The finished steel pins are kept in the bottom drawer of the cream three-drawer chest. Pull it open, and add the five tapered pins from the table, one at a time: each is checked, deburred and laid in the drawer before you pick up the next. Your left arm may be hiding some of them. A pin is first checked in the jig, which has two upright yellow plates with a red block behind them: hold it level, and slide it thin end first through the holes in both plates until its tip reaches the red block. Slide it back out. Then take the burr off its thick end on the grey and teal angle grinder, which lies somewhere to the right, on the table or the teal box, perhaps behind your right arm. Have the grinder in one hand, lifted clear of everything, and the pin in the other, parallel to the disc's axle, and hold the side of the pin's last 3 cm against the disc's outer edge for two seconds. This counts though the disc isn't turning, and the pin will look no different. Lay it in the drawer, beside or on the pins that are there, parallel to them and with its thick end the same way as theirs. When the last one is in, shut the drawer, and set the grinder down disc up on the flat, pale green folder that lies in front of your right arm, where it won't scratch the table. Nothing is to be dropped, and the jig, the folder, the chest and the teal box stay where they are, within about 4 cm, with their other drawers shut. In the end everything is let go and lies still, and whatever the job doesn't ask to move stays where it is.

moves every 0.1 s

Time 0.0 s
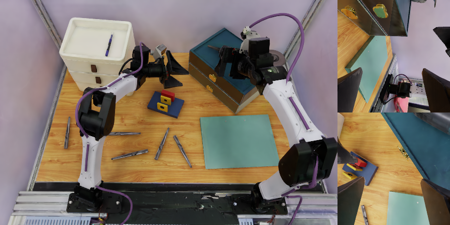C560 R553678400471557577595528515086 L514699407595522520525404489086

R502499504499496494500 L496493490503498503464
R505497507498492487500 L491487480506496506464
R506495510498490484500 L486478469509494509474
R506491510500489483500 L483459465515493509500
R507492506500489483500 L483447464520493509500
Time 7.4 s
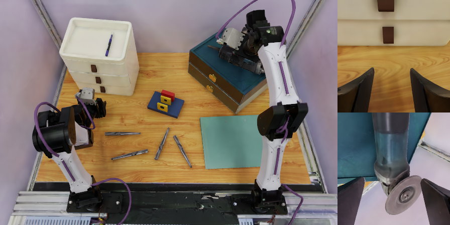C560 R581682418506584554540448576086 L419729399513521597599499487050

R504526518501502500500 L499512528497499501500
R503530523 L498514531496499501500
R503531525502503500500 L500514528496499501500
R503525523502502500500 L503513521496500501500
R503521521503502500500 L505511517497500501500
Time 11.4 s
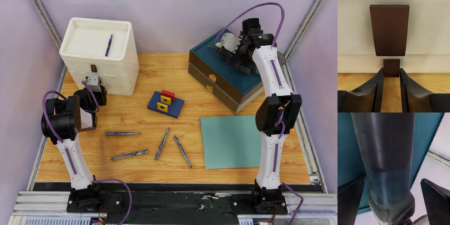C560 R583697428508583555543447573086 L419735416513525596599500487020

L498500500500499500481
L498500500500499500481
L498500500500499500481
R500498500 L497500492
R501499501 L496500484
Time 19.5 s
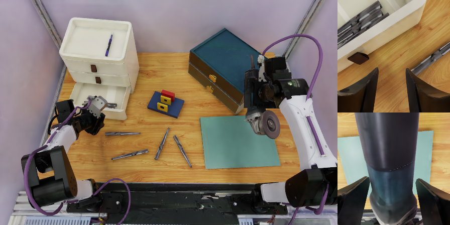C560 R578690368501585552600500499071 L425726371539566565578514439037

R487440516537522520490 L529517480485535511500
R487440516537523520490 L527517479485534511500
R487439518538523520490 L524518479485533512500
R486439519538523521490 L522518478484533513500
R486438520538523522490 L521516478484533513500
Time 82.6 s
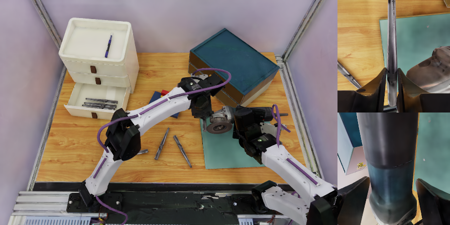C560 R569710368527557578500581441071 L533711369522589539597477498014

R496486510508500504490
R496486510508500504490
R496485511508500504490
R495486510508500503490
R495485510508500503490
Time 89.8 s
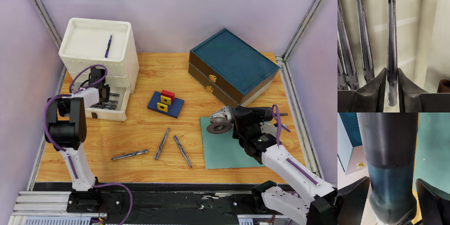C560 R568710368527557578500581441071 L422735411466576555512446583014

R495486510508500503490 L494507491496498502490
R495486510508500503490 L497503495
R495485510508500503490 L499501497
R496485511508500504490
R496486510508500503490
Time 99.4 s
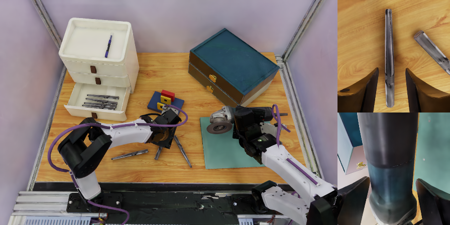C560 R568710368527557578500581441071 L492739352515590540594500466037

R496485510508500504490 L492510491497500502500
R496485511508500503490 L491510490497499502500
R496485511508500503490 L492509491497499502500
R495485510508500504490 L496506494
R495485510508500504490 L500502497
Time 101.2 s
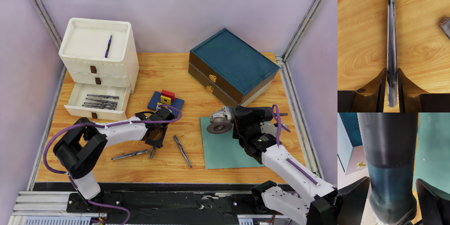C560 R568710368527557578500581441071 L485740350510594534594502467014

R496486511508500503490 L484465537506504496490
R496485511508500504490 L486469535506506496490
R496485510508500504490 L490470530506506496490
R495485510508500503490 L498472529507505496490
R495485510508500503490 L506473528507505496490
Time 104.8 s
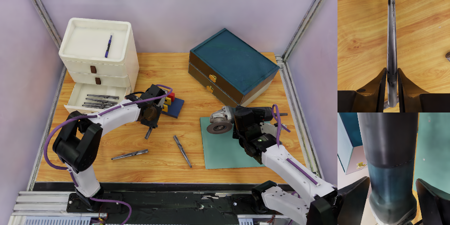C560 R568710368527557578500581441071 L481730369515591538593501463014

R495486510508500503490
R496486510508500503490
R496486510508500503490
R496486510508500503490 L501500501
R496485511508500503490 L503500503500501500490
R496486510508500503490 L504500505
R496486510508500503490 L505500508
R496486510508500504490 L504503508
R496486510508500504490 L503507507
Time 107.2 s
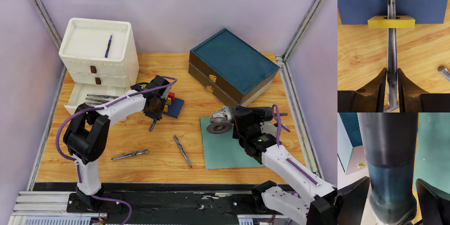C560 R568710368527557578500581441071 L485729377515592536593500462014

R496485511508500504490 L507505517
R496486510508500503490 L507505517
R496486510508500503490 L506505517
R495485510508500503490 L506505517
R496485511508500504490 L506504517
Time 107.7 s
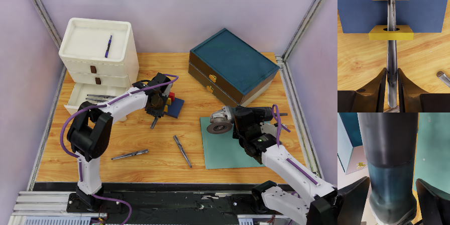C560 R568710368527557578500581441071 L486729380515592536593500462014

R496485511508500504490 L506504518
R496485510508500503490 L506504517
R495485510508500503490 L507504518
R495486510508500504490 L507504518
R496486510508500504490 L507504517
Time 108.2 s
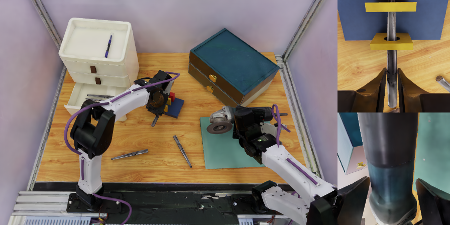C560 R568710368527557578500581441071 L487729383515592536593500462014

R496486511508500504490 L507504518503501499490
R495485510508500503490 L507503518
R495485510508500503490 L507503518
R495486510508500503490 L500500500500500500490
R496486511508500504490 L500500500
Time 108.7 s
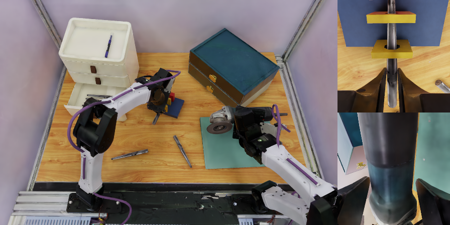C560 R568710368527557578500581441071 L488729385515592536593500463014

R496486510508500503490
R496485511508500504490
R495485510508500503490 L496501493502501500490
R496485511508500504490 L493502486504502499490
R495486510508500503490 L487504474505502499490
R496486510508500503490 L482504466506502499490
R495485510508500503490 L483504464506502500490
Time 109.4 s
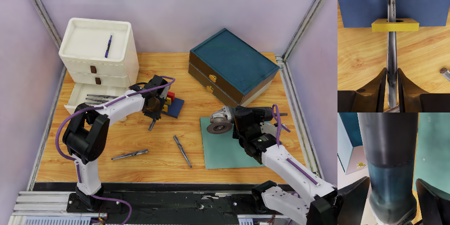C560 R568710368527557578500581441071 L484729376517591537592499462014

R496485511508500504490 L484504464505501500490
R496485511508500503490 L486503466504500501490
R496486510508500503490 L487504466503499501490
R495485510508500503490 L505499472501495498490
R495486510508500503490 L522494479499491495490
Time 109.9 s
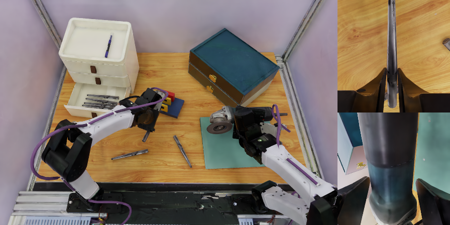C560 R568710368527557578500581441071 L480726363519589541592498461014

R496485510508500503490 L533491485498488494490
R496485511508500504490 L538488489496486493490
R496485511508500504490 L540485493496485493490
R496485510508500504490 L540487494495484494490
R495485510508500503490 L539495495494484496490
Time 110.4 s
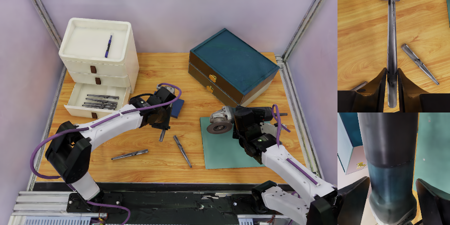C560 R568710368527557578500581441071 L497716361525586544595486473014

R495486510508500503490 L539500496493485498490
R495486510508500503490 L538502499493486498490
R496485511508500504490 L538503505494487499490
R496485511508500504490 L539504508495488499490
R496485510508500503490 L537506510496490500490
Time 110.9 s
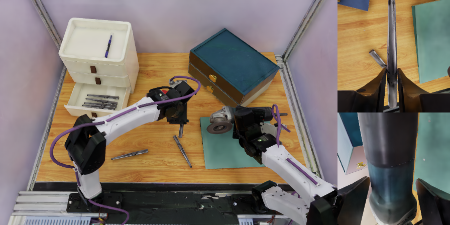C560 R568710368527557578500581441071 L511711363526586543596478485014

R495485510508500504490 L527510506496492502490
R495485510508500503490 L521513505496494503490
R496486511508500504490 L517513504497494504490
R496485510508500503490 L517513505497495504490
R496485511508500503490 L517514504498496503490
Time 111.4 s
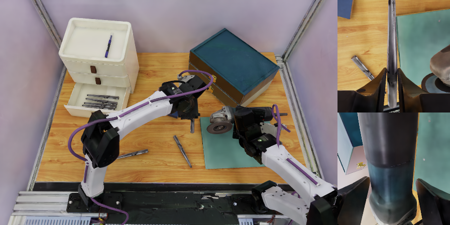C560 R568710368527557578500581441071 L522708367526586543596474493014

R495486510508500503490 L514515502498497504490
R495486510508500504490 L511516501498497504490
R495486510508500503490 L510516502498497504490
R496486511508500503490 L510516502498498504490
R496485511508500504490 L510516502498498504490
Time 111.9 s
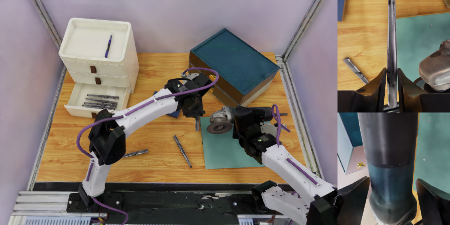C560 R568710368527557578500581441071 L526708368526586543596473496014

R496485511508500504490 L510516501499498504490
R495485510508500503490 L507516500499498504490
R494485510508500503490 L505517498499499504490
R495485510508500503490 L503517498499499504490
R496485511508500504490 L503517499499499504490
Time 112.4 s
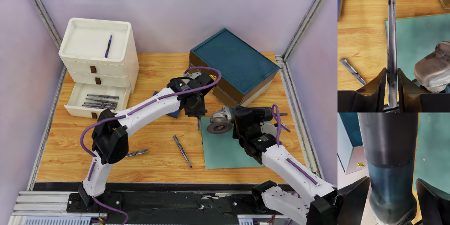C560 R568710368527557578500581441071 L528707369526586543596473496014

R496485511508500504490 L503518499499499504490
R496485511508500504490 L503517499499499504490
R495485510508500503490 L502516499499500504490
R495486510508500503490 L501510500
R495485510508500504490 L500503501
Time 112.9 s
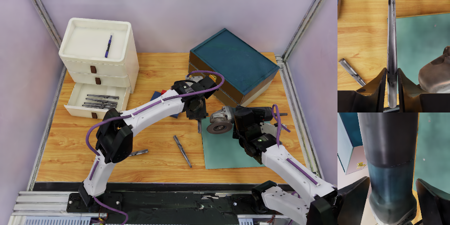C560 R568710368527557578500581441071 L529712368522588541597477497014

R496485511508500504490 L500497502
R496485510508500503490 L500496501
R496485510508500503490 L500497501
R495486510508500503490
R496485511508500503490
R496485511508500503490 L503500499
R496486510508500503490 L507500499
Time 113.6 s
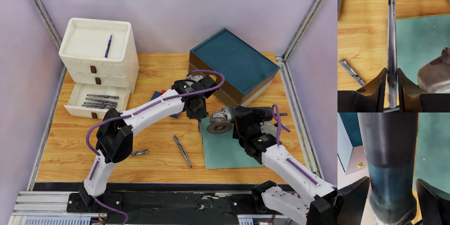C560 R568710368527557578500581441071 L529711369522588542597476497014

R496485510508500503490 L507500499
R496485510508500503490 L509503499
R496485510508500503490 L508506497
R496485511508500503490 L507506498499499501490
R496486510508500503490 L508505498
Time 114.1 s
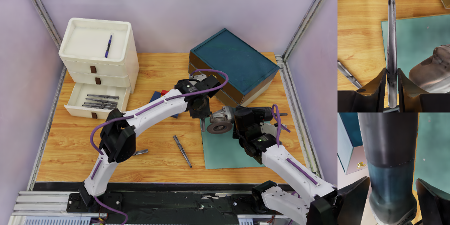C560 R568710368527557578500581441071 L532711369523587543597476496014

R496485511508500503490 L508504498
R496486510508500503490 L506504498
R496485510508500503490 L504505498
R495486510508500504490 L502505498
R495486510508500504490 L502505499
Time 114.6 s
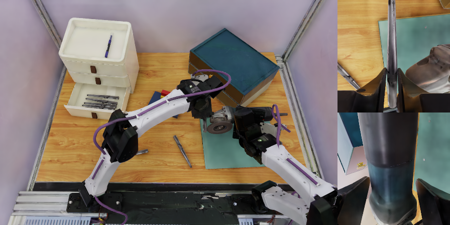C560 R569710368527557578500581441071 L534711368523587543597476497014

R495486510508500504490 L502504499
R495486510508500504490 L502504499
R496486510508500504490 L501504499
R495486510508500504490 L501502499
R495486510508500504490
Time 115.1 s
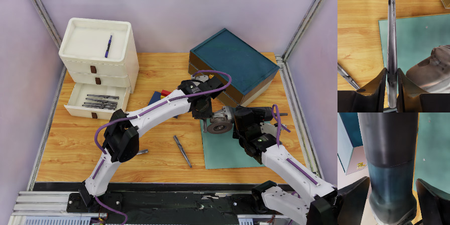C560 R569710368527556578500581441071 L534711368522588543597477498014

R495485510508500504490
R495486510508500504490
R495486510508500504490
R496485511508500504490
R495486510508500504490
R495486510508500504490
R495485510508500504490
R496486510508500503490
R496486510508500503490
R495486510508500503490
R495486510508500503490
R496486510508500503490
R496486510508500503490
R496486510508500503490
R495486510508500503490
R496486510508500503490
R495485511508500504490
R495486511508500504490
R495486510508500504490
R495486510508500504490
R495486510508500504490
R495486510508500504490
R495486510508500504490
R495486510508500503490
R495486510508499503490
R495486510508499503490
R495486510508499503490
R495485511508499503490
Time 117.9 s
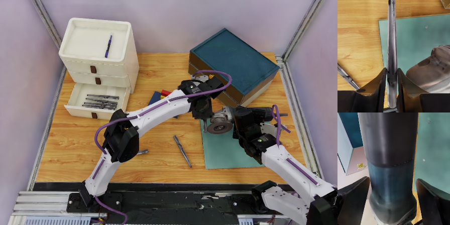C560 R569710368528556578500581441071 L534711368522588543597477498014

R495485511508499503490
R495484511508499503490
R495484511508499503490
R495484511508499503490
R495484511508499504490
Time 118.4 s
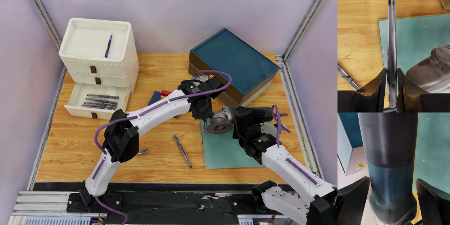C560 R569710368528557578500581441071 L534712368522588543597477498014

R495484511508499504490
R494484511508499504490
R494484511508499504490
R493484511508499504490
R494484511508500504490
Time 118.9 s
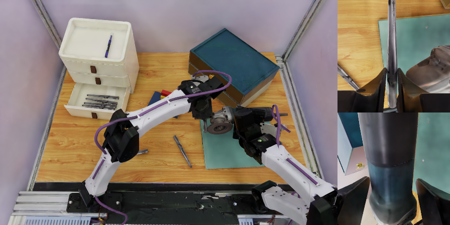C560 R569710368528557578501581441071 L534712368522588543597476498014

R493484511508499504490
R494484511508500504490
R495484511508500504490
R494484511508500504490
R495484511508500504490
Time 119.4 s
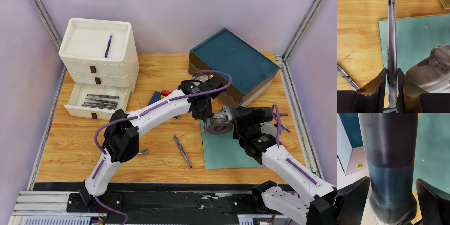C560 R569710368528557578501581441071 L534712368522588543597476498014

R495484511508500504490
R495484511508500504490
R495484511508500504490 L492500500
R494484511508500504490 L484500501
R495484511508500504490 L470498504500496500490
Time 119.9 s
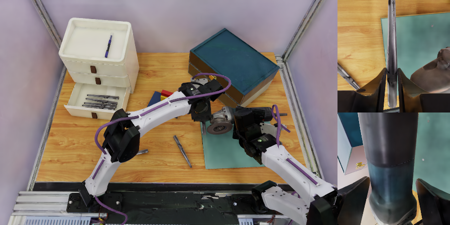C560 R568710368527557578501581441071 L532717367520589540598479498014

R496484511509500504490 L459486510502491498490
R496484511509501504490 L461473514504490495490
R496484511509501503490 L459468520506485494490
R496484511509500503490 L458471522506483494490
R497484511509501503490 L456479519505481496490
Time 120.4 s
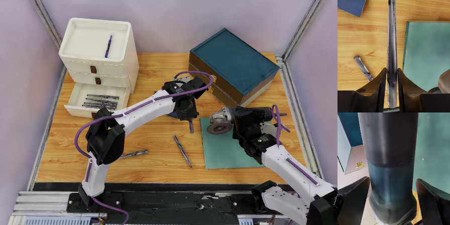C560 R568710368527557578501581441071 L518714369517589542597477510014

R497484511509501503490 L452483519505480498490
R497484511509501503490 L451483520505479498490
R497484511509501503490 L451482521505479498490
R497484511509501503490 L449481521506479498490
R497484511509501503490 L448482520506478499490
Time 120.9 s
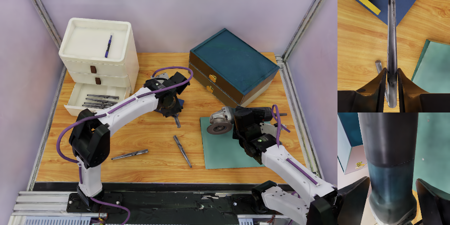C560 R568710368527557578501581441071 L501712373508588546592476530014

R497484511509501503490 L449484518505479500490
R497484511509501503490 L449484517505479500490
R497484511509501503490 L447485517504479500490
R497484511509501503490 L446487514504479501490
R496484511509501504490 L445487514504479501490
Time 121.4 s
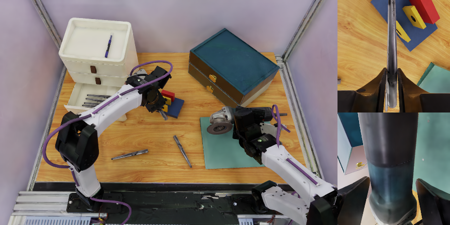C560 R569710368527557578501581441071 L485709379498587549582473550014

R496484511508500504490 L444487513503479501490
R495484511508500504490 L445488512503479501490
R495484511508500504490 L444489511502479502490
R495484511508500504490 L443490509502479502490
R495484511508500504490 L445491508501480503490
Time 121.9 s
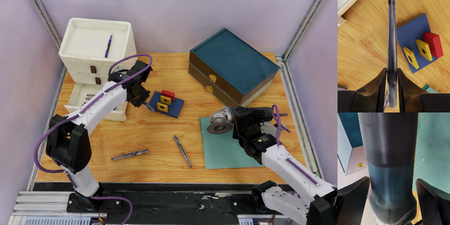C560 R569710368527557578500581441071 L468707384489586550568470567014

R495484511508500503490 L443493507501479503490
R495485511508500503490 L443494507501479503490
R495485511508500503490 L445495506501480502490
R495484511508500503490 L444497505501480502490
R495485511508500503490 L443499505501479503490
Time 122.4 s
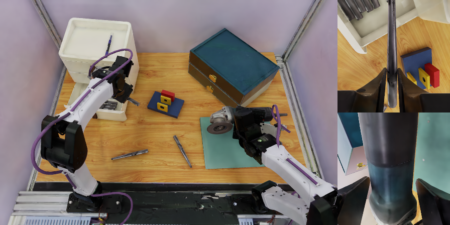C560 R569710368527557578500581441071 L451707388478586546551470581014

R495484511508500503490 L445499505501480503490
R495485511508500503490 L445500507502479503490
R495485511508500503490 L446503508501479503490
R495485511508500504490 L447506508501480503490
R496485511508500503490 L447511510501480503490
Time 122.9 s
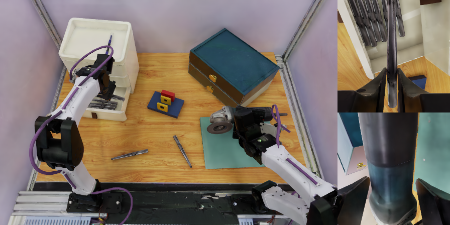C560 R569710368528556578500581441071 L434708391469585542531468589014

R496486510508500504490 L447516513500480503490
R496486510508500503490 L453518512500482502490
R496486510508500503490 L464527514499486503490
R496486510508500503490 L475532517500490503490
R496486510508500504490 L483528515501493503490
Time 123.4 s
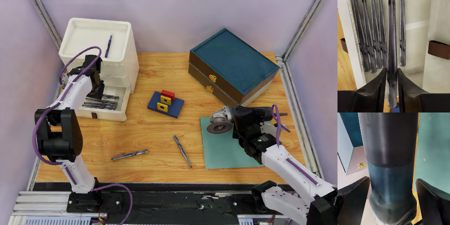C560 R569710368528556578500581441071 L421716396463586536515468593014

R496486510508500504490 L488532513500495503490
R496486510508500504490 L489530509500495503490
R496486510508499503490 L489528509500496503490
R496486510508499504490 L489523506500496503490
R496486510508500503490 L488520503500496504490
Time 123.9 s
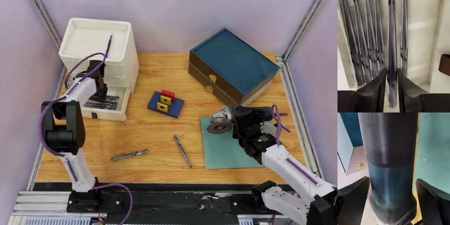C560 R569710368528556578500581441071 L421726399463586535514468594014

R495486510508499504490 L489517503500496504490
R494486510508499504490 L489517502500497504490
R495486510508499503490 L489517501499497504490
R494486510508499503490 L489516500498497504490
R494486510508499503490 L489515500498497504490
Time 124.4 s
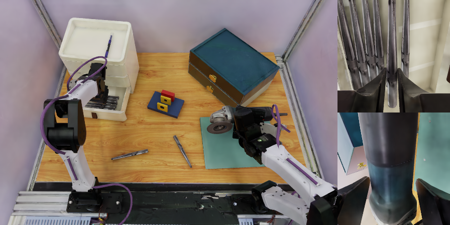C560 R569710368528556578500581441071 L421731401463585536514467593014

R495486510508499504490 L489514500498497504490
R495486510508499504490 L489514499498497504490
R495486510508499504490 L489511498498497504490
R494486510508499504490 L489509497498497504490
R494486510508499504490 L489507496498497504490
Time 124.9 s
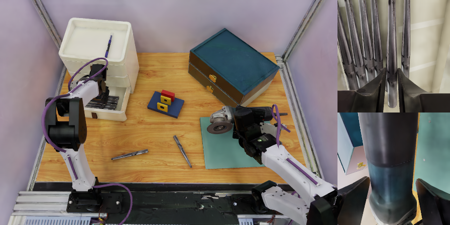C560 R569710368528556578501581441071 L421733402463585537514466593014

R494486510508500504490 L489506496498497504490
R494486510508500504490 L489506496498497504490
R494486510508500504490 L489506496498497504490
R495486510508500504490 L490505496498497503490
R495486510508500504490 L492505496498498502490
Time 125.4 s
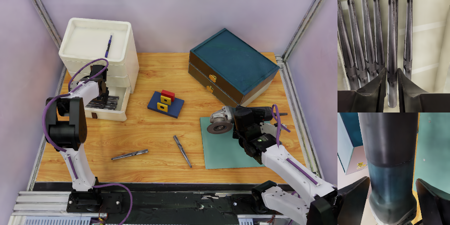C560 R569710368528556578501581441071 L420734401460585536514467593014

R495486510508500504490 L496503497
R495486510508500504490 L497501498
R495486510508500504490
R496486510508500504490
R495486510508500504490
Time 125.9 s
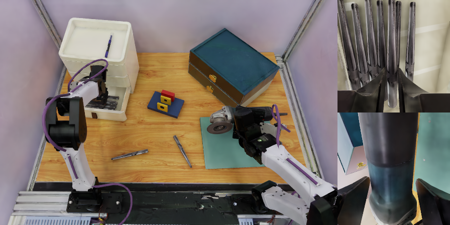C560 R568710368527556578501581441071 L419735401459584535513468594014

R495486510508500504490
R495486510508500504490
R496486510508500504490
R496486510508500504490 L501500500500500500514
R495486510508500504490 L501500500500500500508
R496485510508500504490 L501500500500500500507
R496485510508500503490
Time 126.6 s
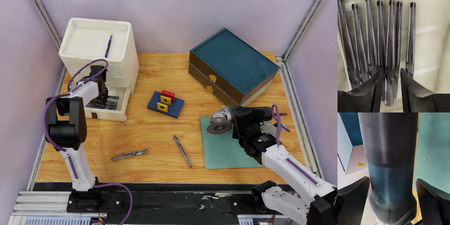C560 R568710368527557578500581441071 L419735401459584534513468594022

R496485510508500503490
R496486510508500503490
R496485510508500503490
R496485510508500503490 L500489498
R496485510508500503490 L500479496
R496486510508500503490 L499459491
R496486510508500503490 L498439489
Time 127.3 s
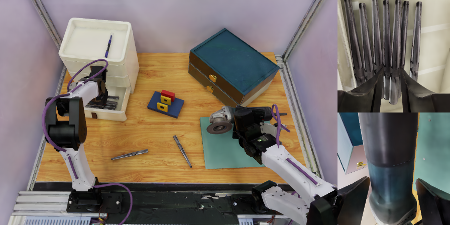C560 R568710368527557578500581441071 L419733398459586532513471595022

R496486510508500503490 L503429486501504500500
R496486510508500503490 L508431482500509501500
R496485510508500503490 L517453477495516502500
R496485510508500503490 L523473474490523502500
R496486510508500503490 L531483476489528502500
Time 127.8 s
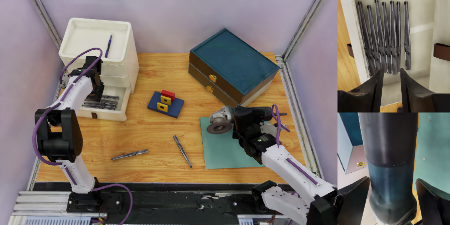C560 R568710368527557578500581441071 L421716393460585534523473594022

R496486510508500503490 L537483479489531502500
R496485510508500503490 L538480480491531501500
R496485510508500503490 L537478480491532501500
R496485510508500503490 L536478481491532501500
R496485510508500503490 L535477481491532501500
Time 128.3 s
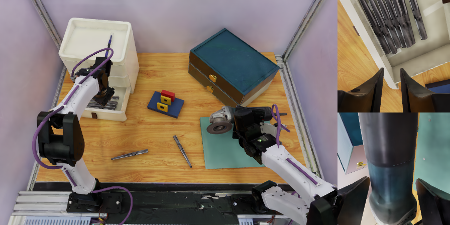C560 R568710368527557578500581441071 L432714387468589533553487584022

R496485510508500503490 L536477481492531500500
R496486511508500503490 L536477480492531500500
R496486510508500503490 L535477480493531500500
R496486510508500503490 L535478481493532500500
R496486510508500503490 L534479481493532500500
